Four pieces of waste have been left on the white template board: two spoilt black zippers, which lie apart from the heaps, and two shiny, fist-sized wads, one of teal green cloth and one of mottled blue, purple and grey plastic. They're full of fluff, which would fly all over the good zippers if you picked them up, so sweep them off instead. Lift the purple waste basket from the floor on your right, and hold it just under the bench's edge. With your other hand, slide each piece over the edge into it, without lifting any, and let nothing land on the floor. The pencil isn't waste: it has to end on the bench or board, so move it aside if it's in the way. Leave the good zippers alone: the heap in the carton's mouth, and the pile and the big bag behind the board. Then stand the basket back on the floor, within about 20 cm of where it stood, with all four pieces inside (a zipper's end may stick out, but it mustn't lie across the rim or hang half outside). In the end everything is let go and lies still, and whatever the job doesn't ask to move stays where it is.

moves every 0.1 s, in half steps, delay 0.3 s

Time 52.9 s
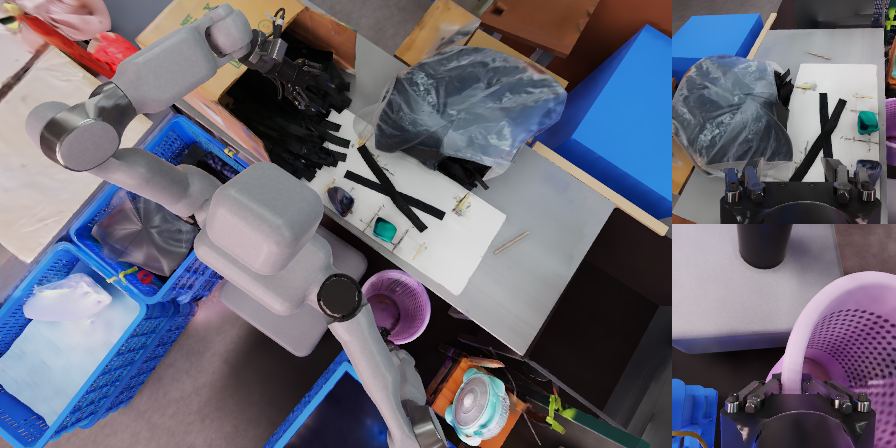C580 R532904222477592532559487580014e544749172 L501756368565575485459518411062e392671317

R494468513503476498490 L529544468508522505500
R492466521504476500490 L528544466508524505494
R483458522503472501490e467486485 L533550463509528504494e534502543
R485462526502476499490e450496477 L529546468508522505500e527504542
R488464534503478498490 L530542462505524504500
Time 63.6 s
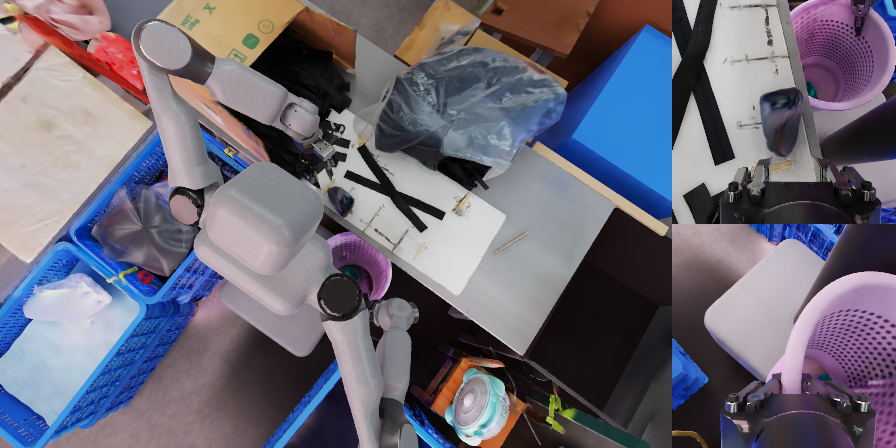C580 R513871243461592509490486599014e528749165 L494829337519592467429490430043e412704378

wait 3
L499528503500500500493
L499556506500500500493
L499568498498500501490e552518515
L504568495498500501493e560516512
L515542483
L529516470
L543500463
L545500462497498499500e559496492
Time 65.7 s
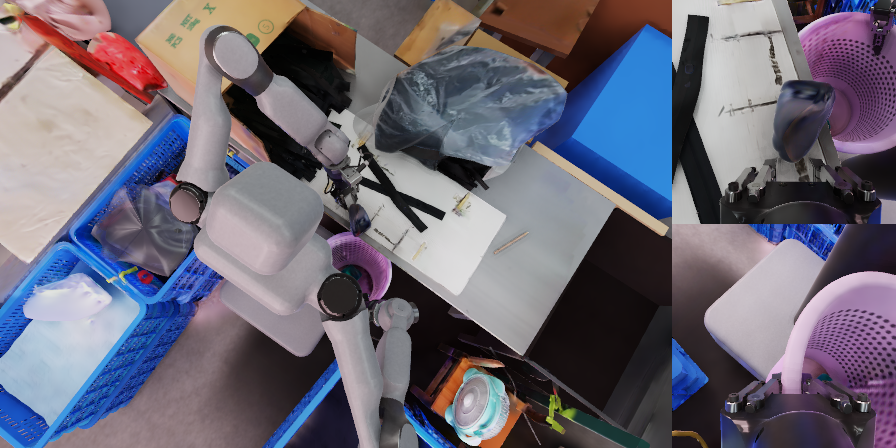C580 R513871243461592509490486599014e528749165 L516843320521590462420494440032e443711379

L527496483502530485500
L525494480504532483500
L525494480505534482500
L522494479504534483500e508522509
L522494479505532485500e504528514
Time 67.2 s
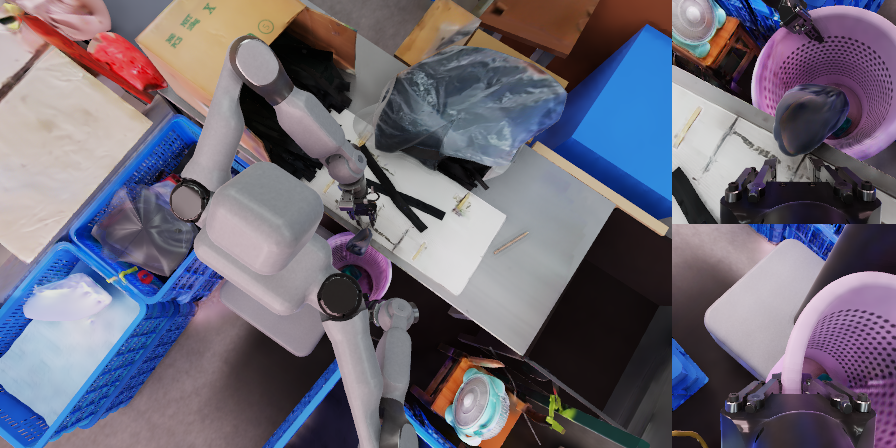C580 R513871243461592509490486599014e528749165 L528841300524587457405531509032e453722381

L501456483
L503448505
L505464508e475496509
L503486501e486510508
L498496497
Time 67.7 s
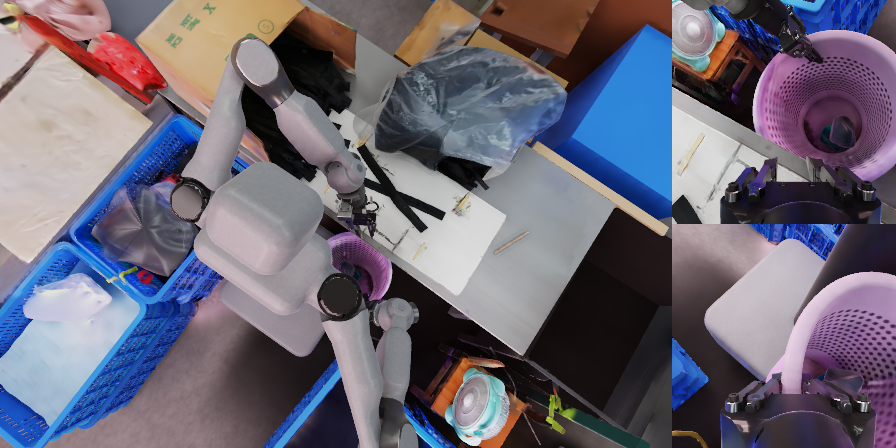C580 R513871243461592509490486599014e528749165 L527835296523587456405530510032e453724382

L499496498
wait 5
L512500516506506494500
L526500533510512489500
L540502553514516484500
L545504561515518483500
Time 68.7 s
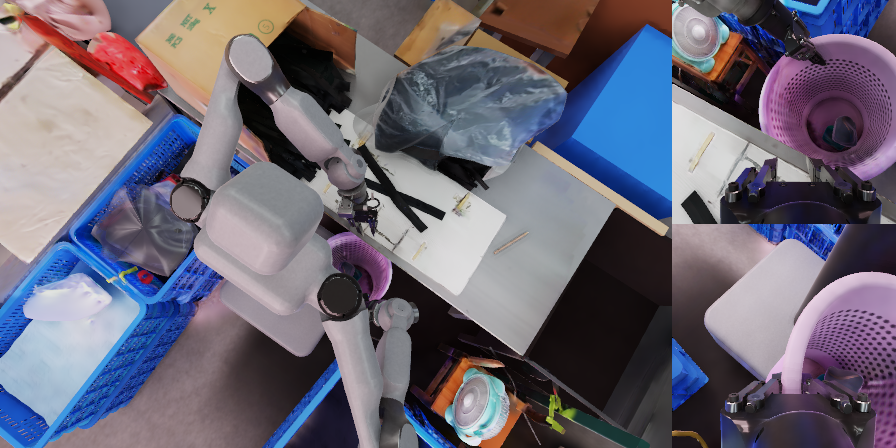C580 R513871243461592509490486599014e528749165 L528833297524587456406533512032e450723383

L534504547512512490500e496510505
L534504547514510489500e495512508
L544500551513516483500
L535500544510512486500
L535502551511510488495
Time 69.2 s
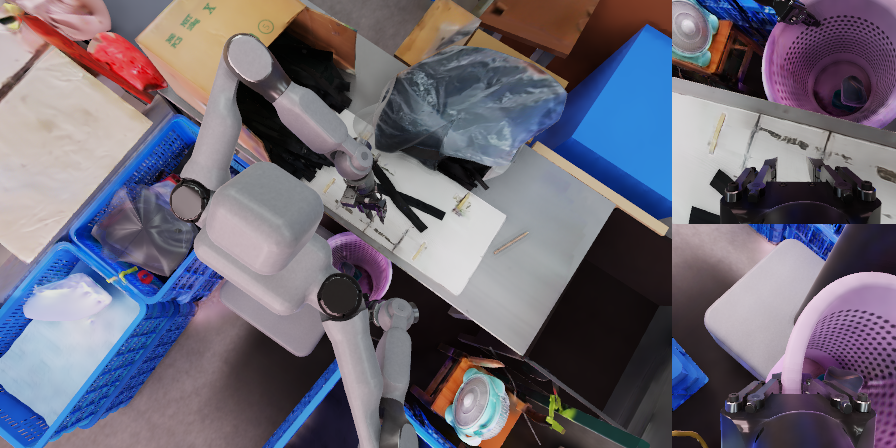C580 R513871243461592509490486599014e528749165 L537833309529588463414541530032e450722382

L541502554514516484495
L535502549511510488500e495514508
L534504547511512488500e495518508
L542504552514518484500
L532504544511510488500
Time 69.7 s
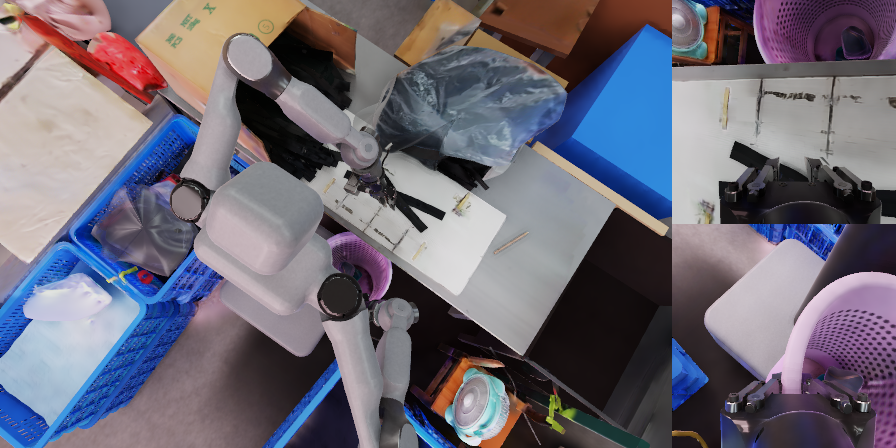C580 R513871243461592509490486599014e528749165 L546833321536588469425547546027e449723383

L528512544504502495500
L529518543e505530508
L532518548e505534508
L524510530
L514516519
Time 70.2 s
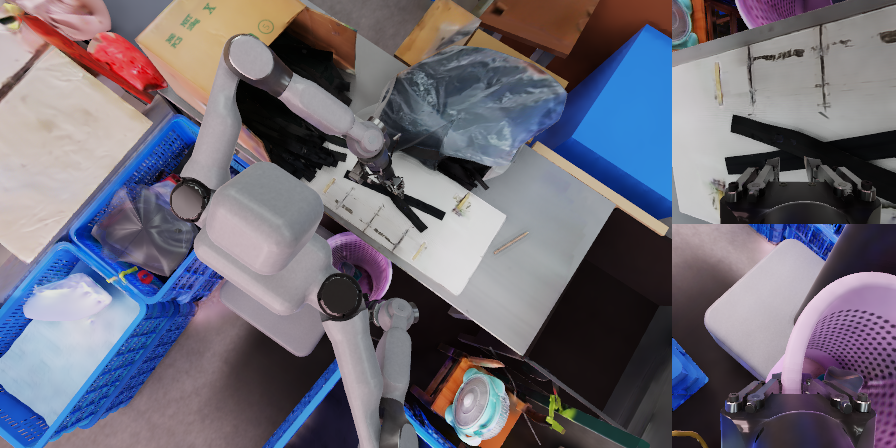C580 R513871243461592509490486599014e528749165 L554835332541587471434549556027e449726384

L507524507
L502526503
L502522503e499534510
L502518503e496536509
L503512501
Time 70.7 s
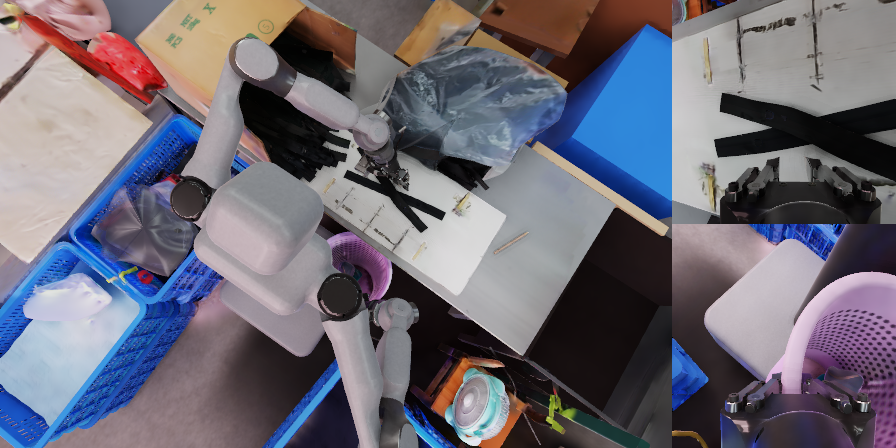C580 R513871243461592509490486599014e528749165 L557839336541587471434550556027e450732385

L504510502
L502510503
L502510503e497524507
L502510503e495526508
L501510502
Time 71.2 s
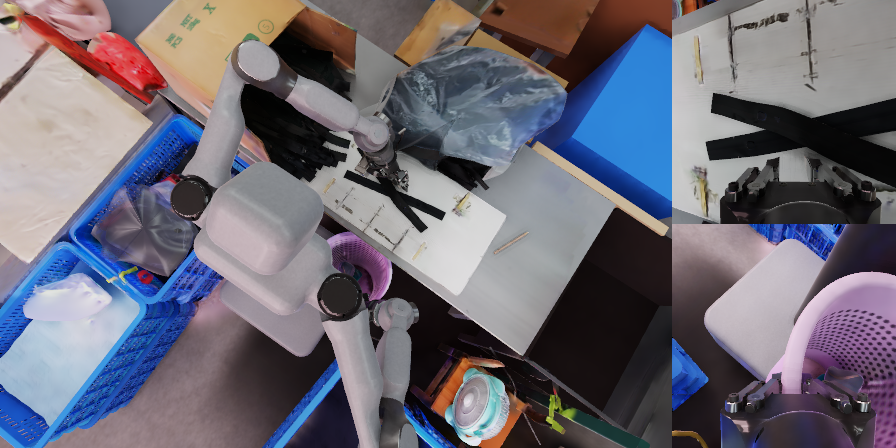C580 R513871243461592509490486599014e528749165 L557842336541587471434550556027e450737387

L498510501
L497510502
L497510502
L497510502
L497510502
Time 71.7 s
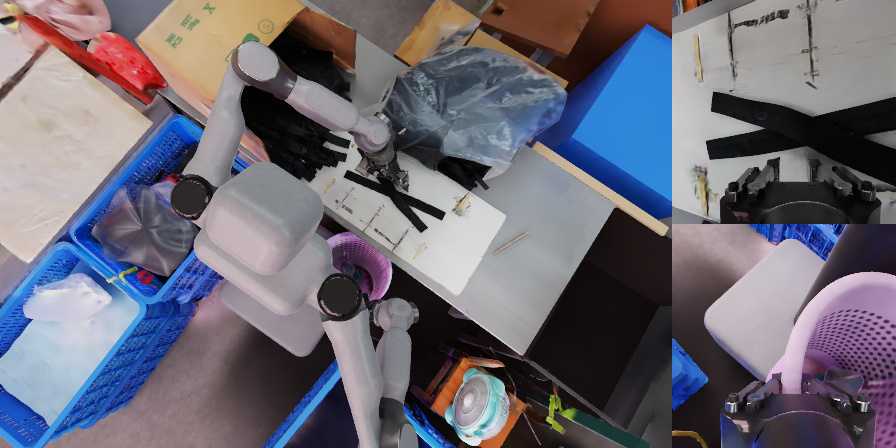C580 R513871243461592509490486599014e528749165 L558843336541586471434550556026e449739387

L497510502
L497510502
L497510502
L497510502
L497510502
L497510502
L497510502
L497510502
L497502502
L496496500
L492492495
L492488491
L487492480
L482496471e490510506
L475498464e490514506
L477500463
L477500463
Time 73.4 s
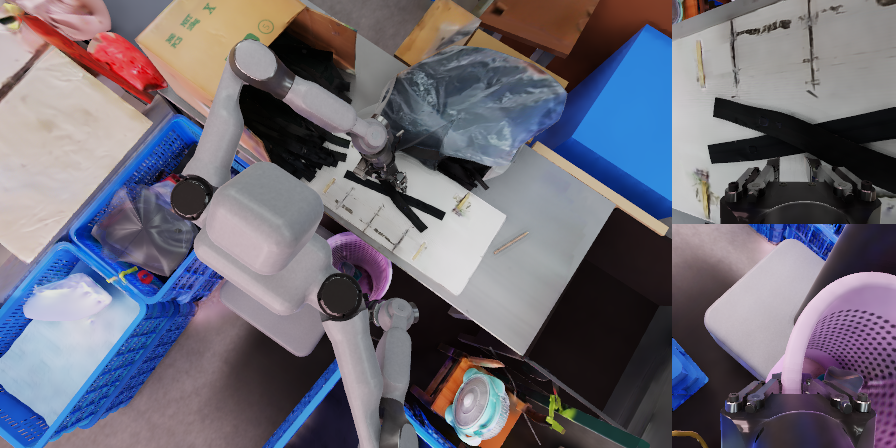C580 R513871243461592509490486599014e528749165 L555841333541587472433549556026e448738388

L476502465
L476502465
L476504465
L476504465
L473506465498502501500
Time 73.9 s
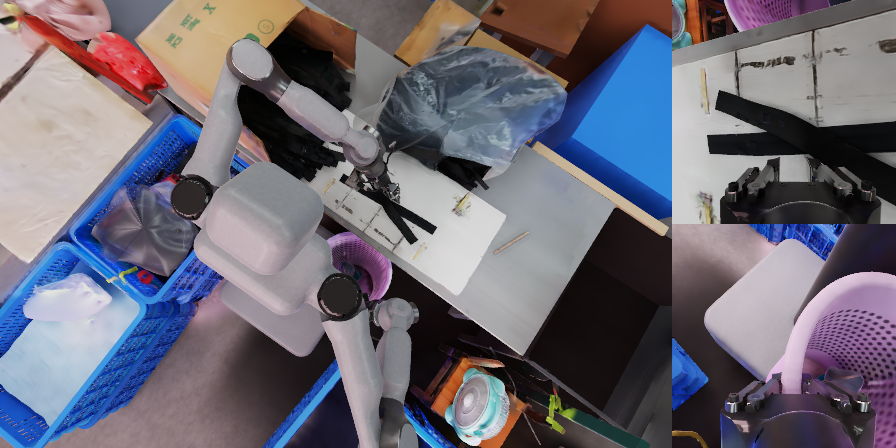C580 R513871243461592509490486599014e528749165 L549841324541587471433550555026e446739388

L473506465497506502500
L476504470497508502500
L481502477497508502500
L487502487497506502500e493516504
L491502489e493520504
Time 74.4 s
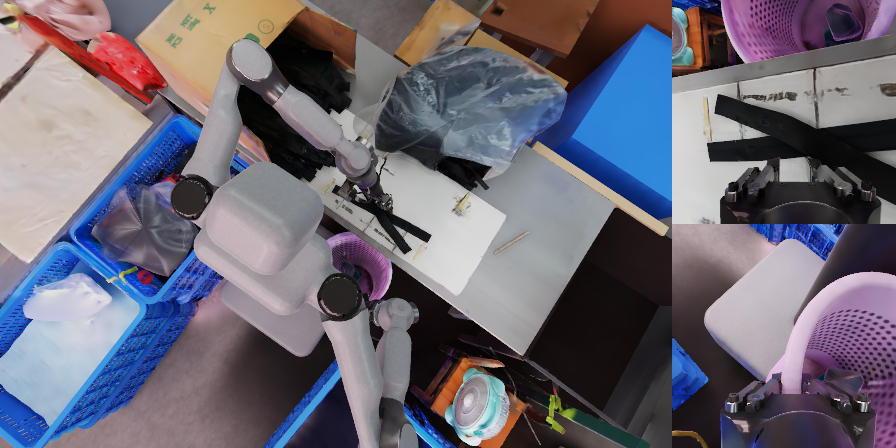C580 R513871243461592509490486599014e528749165 L543842315539586468435550557026e446740389

L493502485497504502500
L492502486
L494502490498502501500
L493500488497502499500
L492500486497504499500
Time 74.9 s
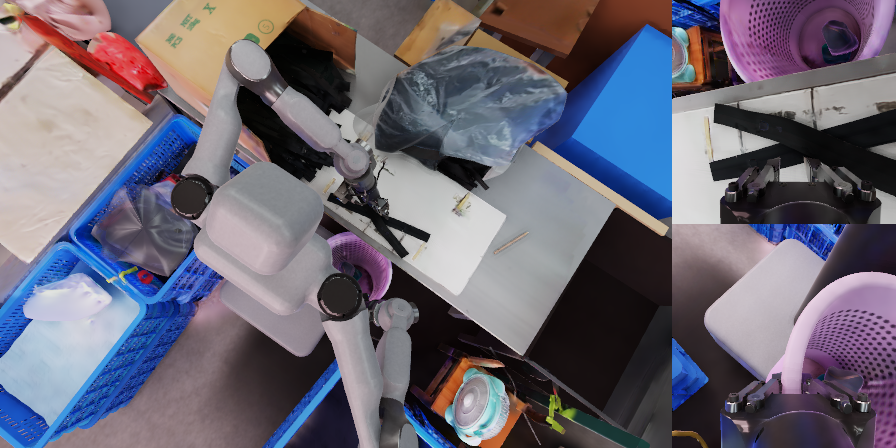C580 R513871243461592509490486599014e528749165 L541842313537586465437551559026e445742389

L491502489
L496502493
Le498512501
Le498512501
hold
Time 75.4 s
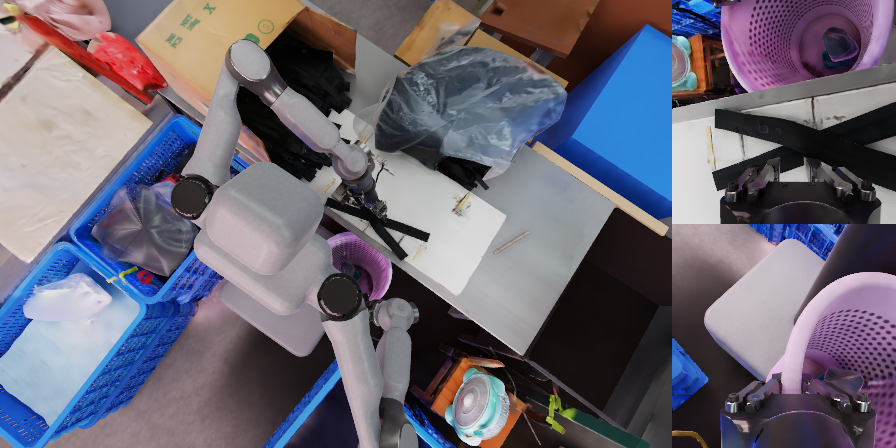C580 R513871243461592509490486599014e528749165 L539842311536586464438551560026e445743389

hold
hold
hold
L499476503
L500452504
L473454505501498509500
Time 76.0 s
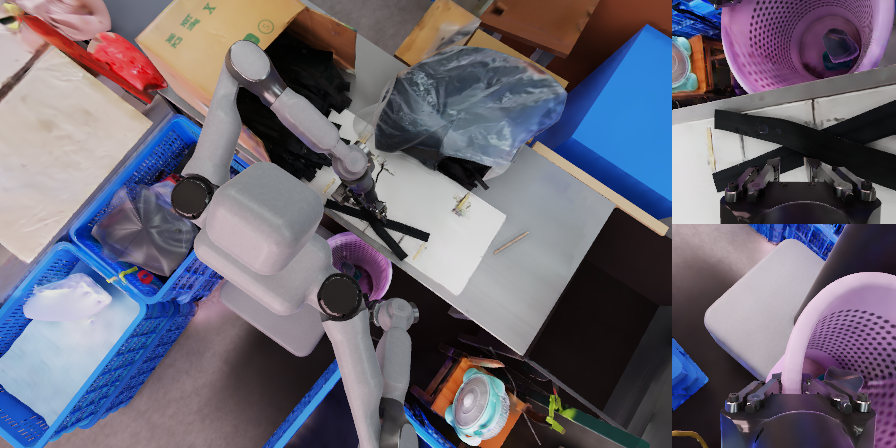C580 R513871243461592509490486599014e528749165 L539842310536586463438551559026e444742390

L442472506503496517500
L459486502502498511500
L459494502502496511500
L438500503502492518500
L429500504503494520500
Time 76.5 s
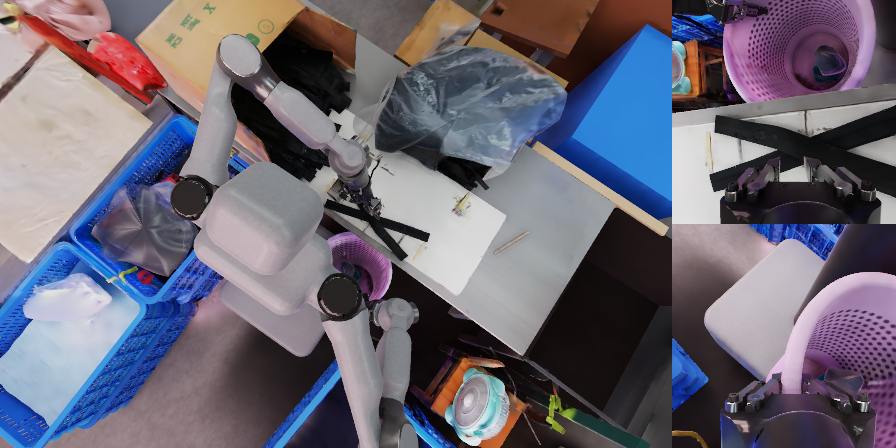C580 R513871243461592509490486599014e528749165 L532835312530589465433546559026e440737390

L428502505504494518500e482462495
L426502506504492518500e482460495
L429502507504494518500
L460502504502496511500
L470508505501498506500
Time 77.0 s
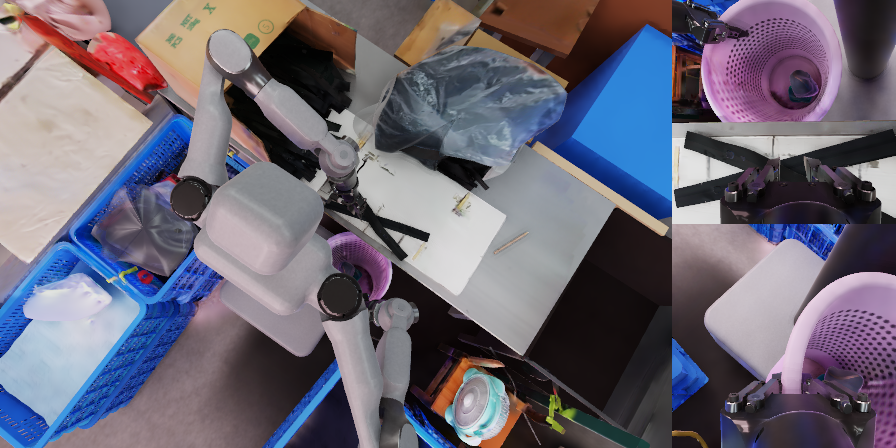C580 R513871243461592509490486599014e528749165 L515835313517594469422532554026e436732390

L464512506500498504500
L463514504499498506500
L472512504e490490499
L480508503500500504500e496488498
L485508502
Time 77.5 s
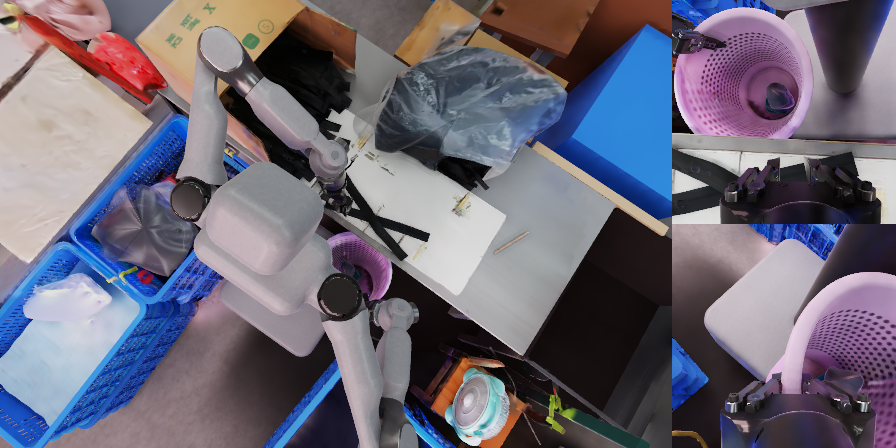C580 R513871243461592509490486599014e528749165 L505837314512595470419526552026e432729390

L491512501
L493514500
L493512500
L493512500
L493512500
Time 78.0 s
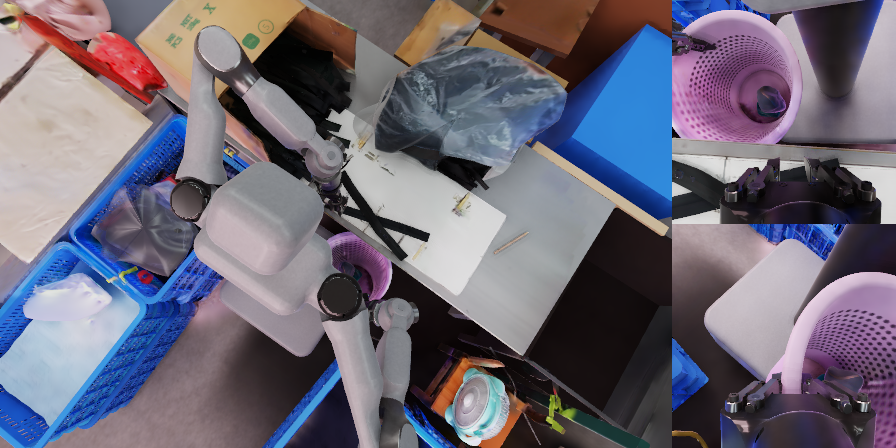C580 R513871243461592509490486599014e528749165 L502839315510595471419525552026e431729390

L494512501
L496508500
L497504499
hold
hold
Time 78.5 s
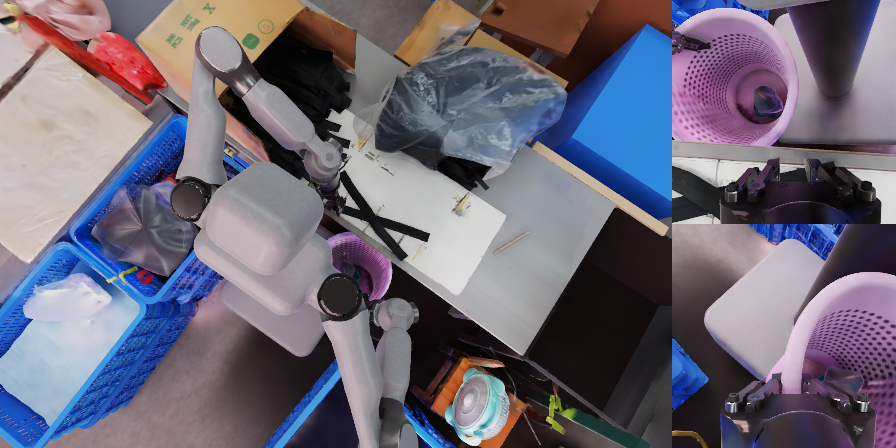C580 R513871243461592509490486599014e528749165 L501842315510595471419525552026e431730390

L501506506
L504510510
L511508521
L514502529
L523500544501498494500
L528500553504498491500
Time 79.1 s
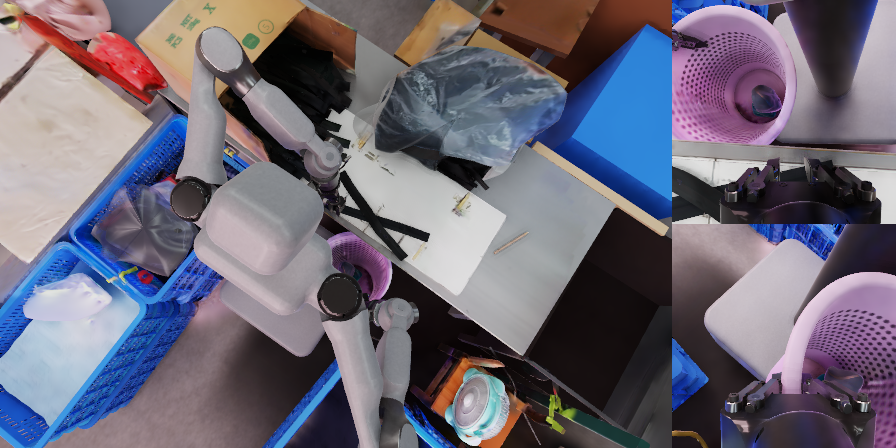C580 R513871243461592509490486599014e528749165 L502843316509595470419525553026e430731390

L531500556502496492500
L533500557501496494500
L539500558503498493500e500482496
L540500555503498493500e504480495
L541500554506498494500
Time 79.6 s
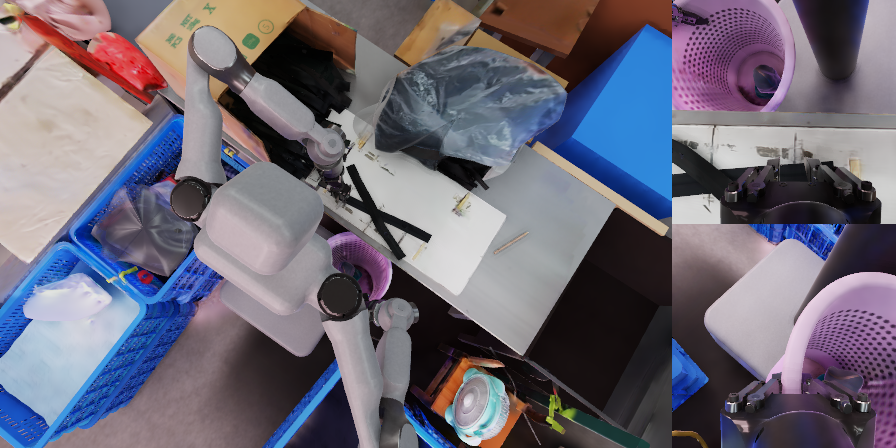C580 R513871243461592509490486599014e528749165 L508843328515595472419528552026e427731391

L545500552503498493500
L548498546503498493500
L547500541503498493500
L532498525
L526490519502498496500e513484494
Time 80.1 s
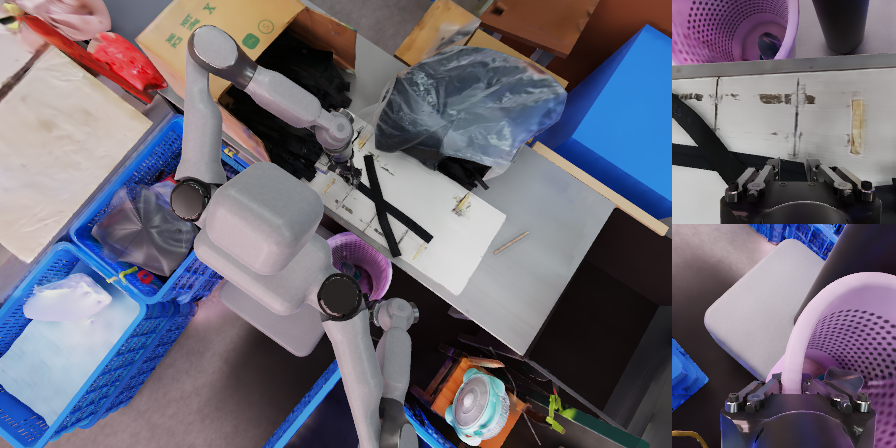C580 R513871243461592509490486599014e528749165 L519843342522594475421532552026e428729390

L531480519504500495500e514478492
L515464512
L498452501
L497464495
L501486497
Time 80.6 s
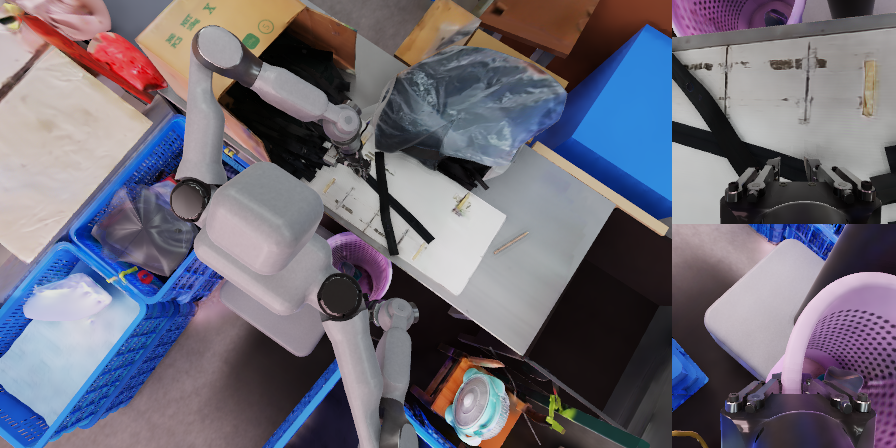C580 R513871243461592509490486599014e528749165 L524840346524594476421533552026e429727389

hold
hold
hold
hold
hold
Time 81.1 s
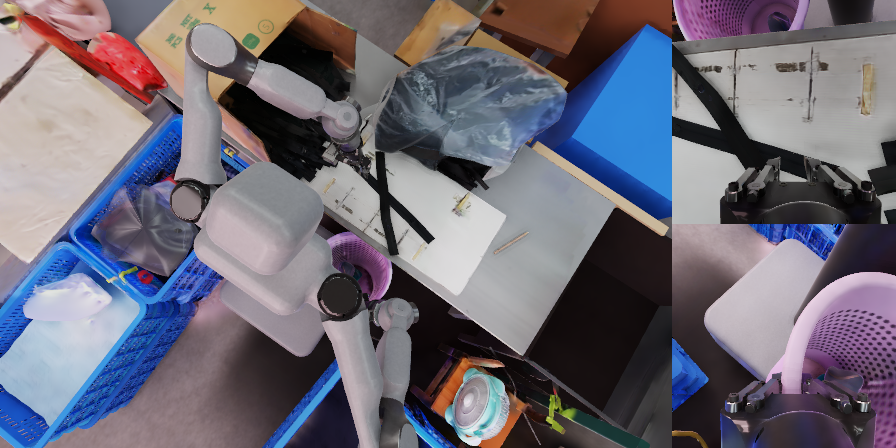C580 R513871243461592509490486599014e528749165 L524836345524594477422533552026e428725389

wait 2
R507500496 L524498485500502493500
R514500492 L547498470500504488500
R517502489 L558500457500506486500
R515502490 L562500459499506484500
R512500493 L558498461500508486500e542500492
R514500492 L559500463500506486500e546500490
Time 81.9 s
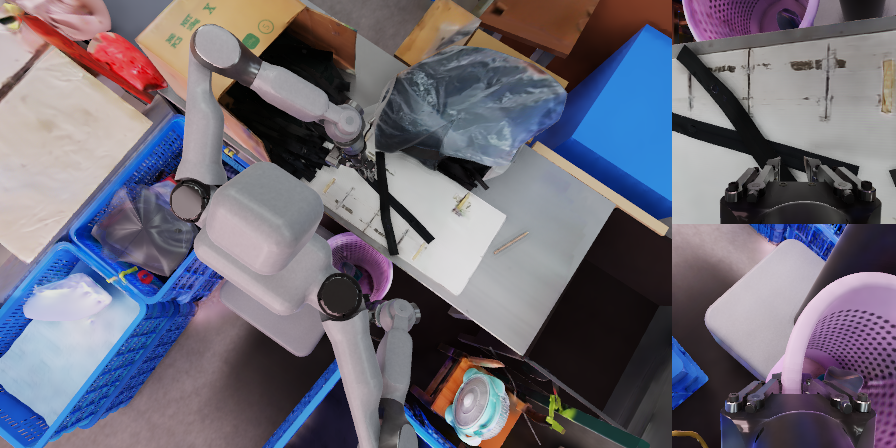C580 R514870242461592509490486599014e527748165 L532835340531592476425539554026e432725388

R514502492 L561500466502506485500
R514502492 L559502466500506486500
R514502492 L561500462499506484500
R515502490 L563500461499506484500
R514502492 L557502462500506486500
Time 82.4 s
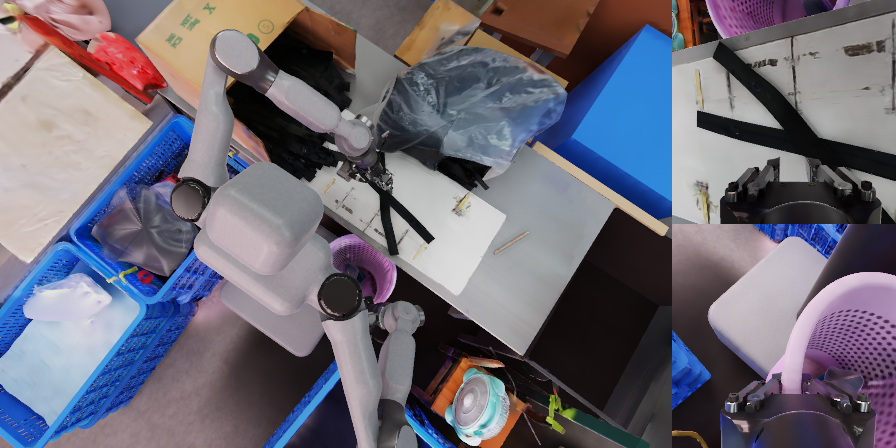C580 R517870240461592509490486599014e527747165 L547834330541587474435549558026e442728387

R514500492 L549508472501504490500
R512500493 L538514478
R512502493 L534514483
R507502493 L528510485e521534499
R507502496 L520506490e508536505
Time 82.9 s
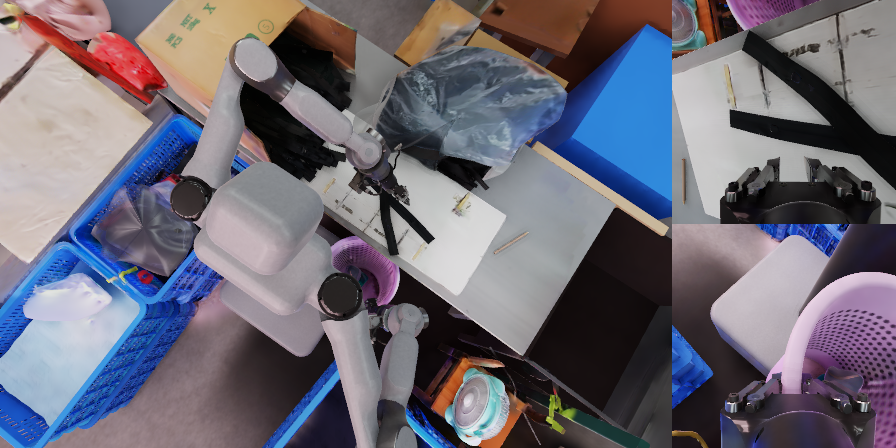C580 R520870239461592509490486599014e526747165 L559835322549583472442555561026e451733385

R505500497 L515510493
R503500498 L512512497
L508514497
L506514499e500532504
L506514499e497538507
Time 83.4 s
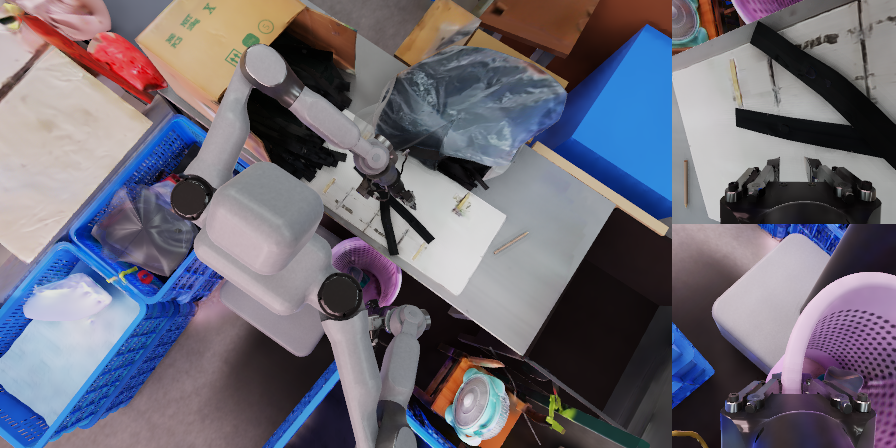C580 R521870238461592509490486599014e526747165 L563838320549583472443555561026e455739385

L507510496
L508510497
L506508501
L504504500e498512501
Le497510502
